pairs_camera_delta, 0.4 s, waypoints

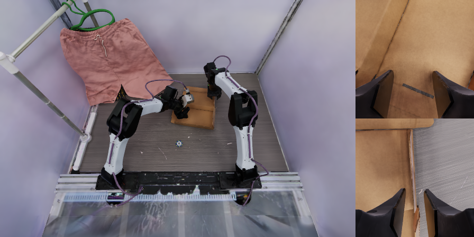R 231 -134 989, 27 15 95, 96 5 -28, 24. L 50 -38 981, 78 15 60, 23 83 -51, 55. Camera 855, -1 -49 -87

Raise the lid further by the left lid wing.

R: position x=+2 y=+5 z=+16 rotation rx=-1.2 ry=-1.4 rz=+0.0 grip=+1 | L: position x=-2 y=+16 z=+7 rotation rx=-2.8 ry=-0.7 rz=+0.6 grip=-1
